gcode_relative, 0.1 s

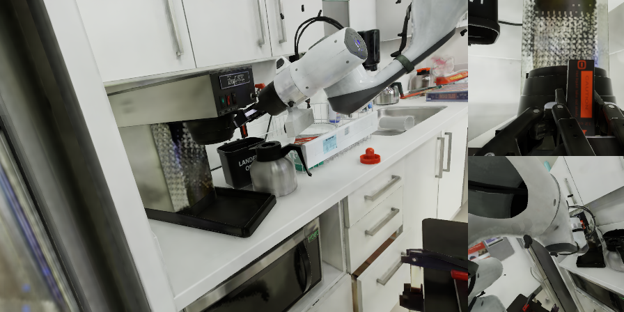R 605 -229 295, 90 -3 -42, 4 100 0, 25. Camera 222 349 418, 56 -78 -29, -83 -53 -18

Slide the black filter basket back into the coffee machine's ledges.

G91 G1 X-0.6 Y0.9 Z0.1 A0.0 B0.0 C-0.5 S41.0
